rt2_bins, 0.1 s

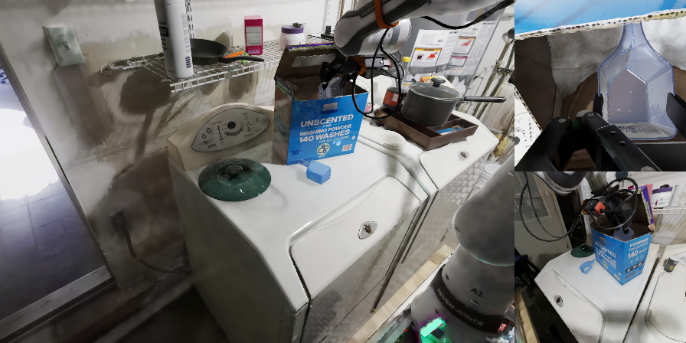R 614 -245 251, 43 -16 -89, 38 92 2, 63. Camera 6 528 555, 66 -48 -58, -59 -81 1

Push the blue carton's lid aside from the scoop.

0 127 128 122 127 125 128 190
